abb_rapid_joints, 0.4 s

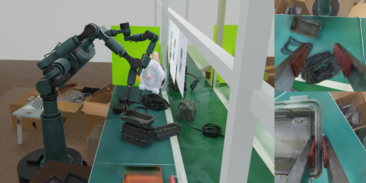R joints 80 95 87 74 -19 61 130, 400 -376 148, -14 -37 -92, -90 44 -4, 8. L joints 123 -92 -2 43 57 108 117, 424 134 227, -41 -19 -89, -20 97 -11, 38. Camera 618 -1838 814, -10 93 -34, 99 10 0
T_ROB_R: MoveAbsJ [79.7,95.2,87.4,74.1,-18.7,60.8,129.9], vmax, fine, tool0;
T_ROB_R: g_MoveTo 8.4;
T_ROB_L: MoveAbsJ [122.7,-92.5,-2.5,42.8,57.0,107.5,117.2], vmax, fine, tool0;
T_ROB_L: g_MoveTo 38.5;

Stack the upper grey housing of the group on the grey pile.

T_ROB_R: MoveAbsJ [78.6,95.4,87.1,74.6,-18.7,59.1,130.5], vmax, fine, tool0;
T_ROB_R: g_MoveTo 0.0;
T_ROB_L: MoveAbsJ [122.9,-92.6,-2.3,43.2,57.1,107.3,117.2], vmax, fine, tool0;
T_ROB_L: g_MoveTo 37.4;
